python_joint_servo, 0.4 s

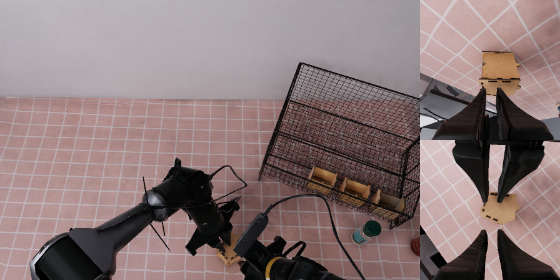R joints 53 72 -32 -6 26 8, 166 -74 99, 28 34 -90, 78 -62 1, 14. L joints -42 111 -78 -31 65 -74, 207 -26 87, -32 -33 -89, 72 -69 0, 12. Camera 18 8 939, 47 0 -88, 0 -100 1
right.servo_j([0.926, 1.260, -0.567, -0.112, 0.457, 0.135])
right.gripper.move(0.014)
left.servo_j([-0.737, 1.942, -1.368, -0.546, 1.131, -1.291])
left.gripper.move(0.012)

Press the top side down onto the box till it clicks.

right.servo_j([0.928, 1.343, -0.581, -0.132, 0.356, 0.159])
left.servo_j([-0.731, 1.934, -1.342, -0.562, 1.099, -1.312])
left.gripper.move(0.011)
